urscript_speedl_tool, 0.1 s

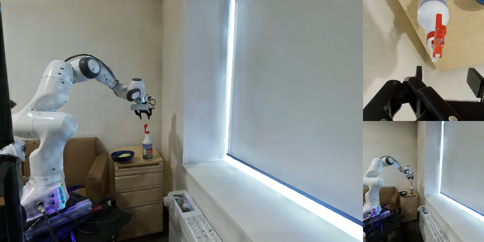R -299 165 1477, 5 86 51, -100 0 10, 64. Camera 528, 0 12 99, 100 -2 0

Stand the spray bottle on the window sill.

speedl(in_tool([0.000, -0.004, 0.003, 0.00, 0.00, 0.00]), a=5)
rq_move(71)
